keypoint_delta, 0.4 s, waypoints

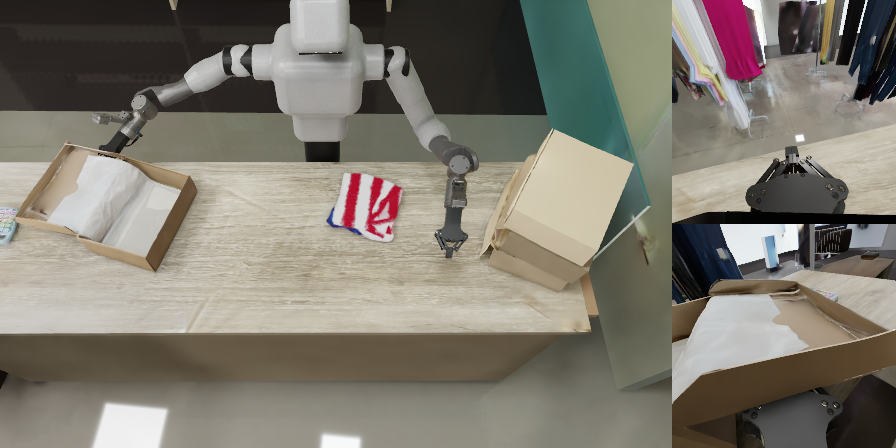R -798 1510 998, -56 24 -80, -80 12 59, 0. L 311 1353 601, -15 25 -96, -99 3 16, 0. Camera 1573, 0 89 46, 100 0 0

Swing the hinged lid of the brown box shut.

R482431510508484491507465486 L535513592550490492550490500
